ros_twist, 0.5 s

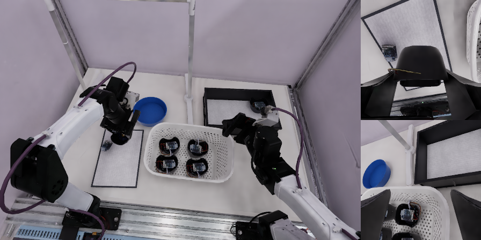R 327 -180 210, 95 20 -24, 9 -90 -42, 86. L 290 244 145, 30 -5 -95, -25 -97 -3, 67. Camera -128 1 874, 56 3 -83, 9 -100 3

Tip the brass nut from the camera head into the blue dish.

right_twist: {linear: {x: 0.000, y: 0.000, z: 0.000}, angular: {x: 0.00, y: 0.00, z: 0.00}}
right_gripper: {position: 0.086}
left_twist: {linear: {x: 0.223, y: -0.069, z: -0.001}, angular: {x: -0.21, y: -0.79, z: 0.01}}
left_gripper: {position: 0.055}
